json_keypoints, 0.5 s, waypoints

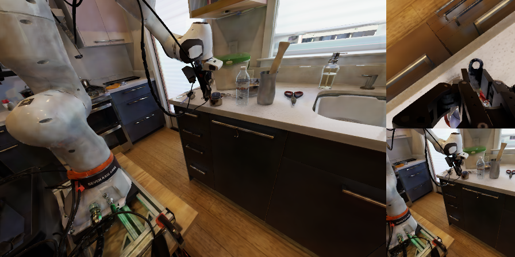R 589 -22 59, 18 16 -97, 55 80 24, 17. Camera -16 -496 314, 61 61 -50, 65 -75 -13
{"arm": {"points": [567.1, -42.0, 175.7, 578.6, -37.0, 55.0, 598.9, -7.9, 63.6]}}

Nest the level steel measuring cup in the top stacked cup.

{"arm": {"points": [568.3, -42.9, 175.8, 576.5, -42.8, 53.5, 604.1, -3.1, 65.5]}}
